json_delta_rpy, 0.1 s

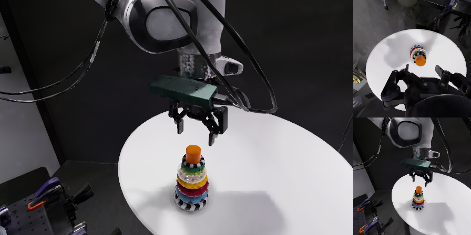R 500 -227 225, 1 0 -100, -21 98 0, 88. Camera 193 -486 503, 60 64 -48, 73 -68 0

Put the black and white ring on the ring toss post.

{"arm": {"grip": 0.99}}
